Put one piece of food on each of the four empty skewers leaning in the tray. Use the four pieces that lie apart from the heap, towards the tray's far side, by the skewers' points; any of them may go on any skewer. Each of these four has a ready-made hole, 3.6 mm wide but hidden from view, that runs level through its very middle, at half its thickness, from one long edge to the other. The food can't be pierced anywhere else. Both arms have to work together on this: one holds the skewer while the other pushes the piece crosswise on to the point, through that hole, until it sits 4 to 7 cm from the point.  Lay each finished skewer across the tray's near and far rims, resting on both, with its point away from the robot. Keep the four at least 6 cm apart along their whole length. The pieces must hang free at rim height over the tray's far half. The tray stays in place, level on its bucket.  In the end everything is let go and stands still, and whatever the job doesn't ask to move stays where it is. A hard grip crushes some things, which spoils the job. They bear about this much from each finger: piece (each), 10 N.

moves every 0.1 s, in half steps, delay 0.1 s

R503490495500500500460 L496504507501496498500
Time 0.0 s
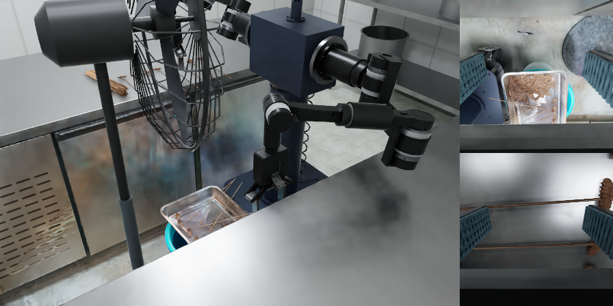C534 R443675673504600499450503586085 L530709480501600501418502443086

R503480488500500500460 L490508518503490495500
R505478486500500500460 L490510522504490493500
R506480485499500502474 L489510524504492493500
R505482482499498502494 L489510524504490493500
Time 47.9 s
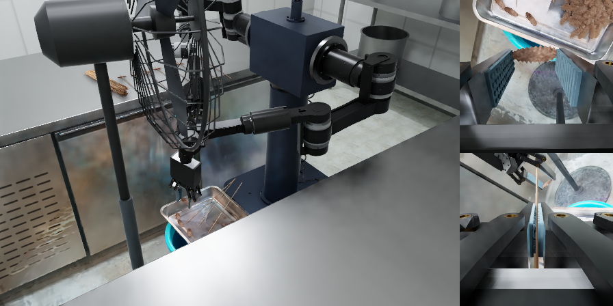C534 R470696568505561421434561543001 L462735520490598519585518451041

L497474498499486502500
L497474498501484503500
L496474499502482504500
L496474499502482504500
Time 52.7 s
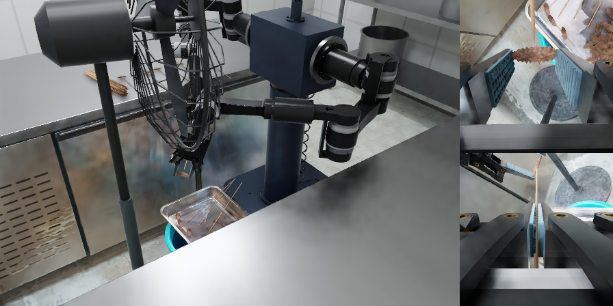C534 R470696568505561421434561543001 L460714530469593519594533491041

L505490518
L503490517
L504492519
L505492521
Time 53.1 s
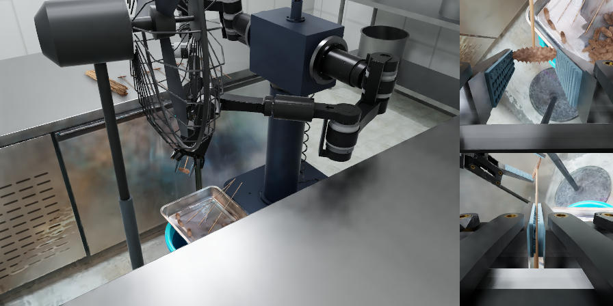C534 R470696568505561421434561543001 L461712533469593519594533491041

L502494511
L502494511
L504492515
L503494514
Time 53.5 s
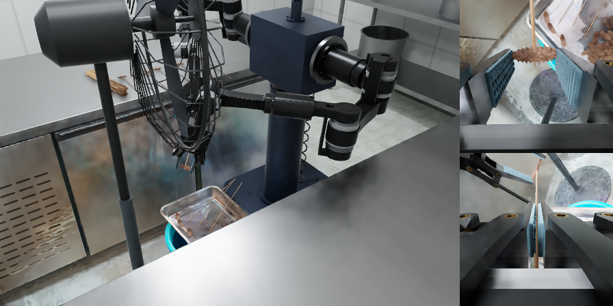C534 R470696568505561421434561543001 L462711536469593519594533491041

L502494511
L504494512
L504494512
L503496509
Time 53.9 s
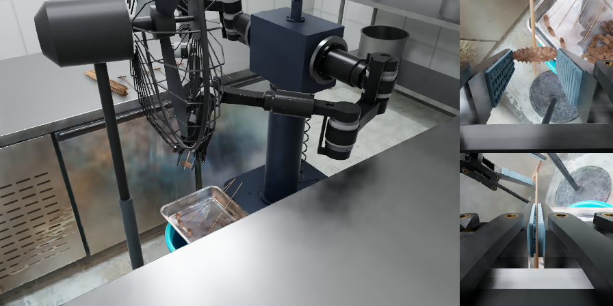C534 R470696568505561421434561543001 L462710539469593519594533491041

L502496508
L502496508
L502496508
L502496508
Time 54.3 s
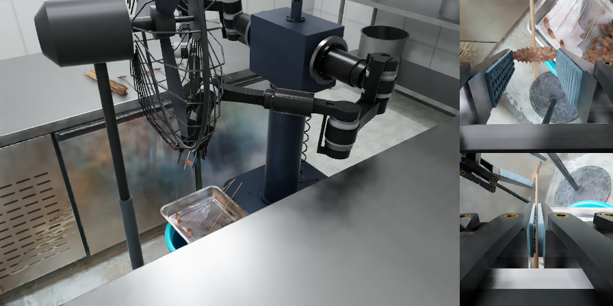C534 R470696568505561421434561543001 L463709540469593519594533491041

L501498506
L501498506
L501498506
L501498506
